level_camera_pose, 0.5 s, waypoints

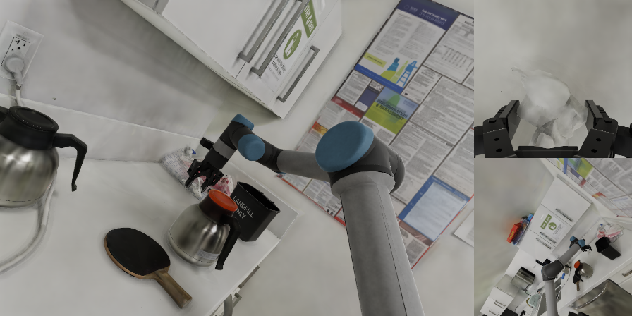R 42 338 1029, -7 100 1, 79 5 61, 57. Camera 430, 11 16 98, 84 -55 0
R510584507493600501579505561057

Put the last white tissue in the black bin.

R541551513476596513592519534038
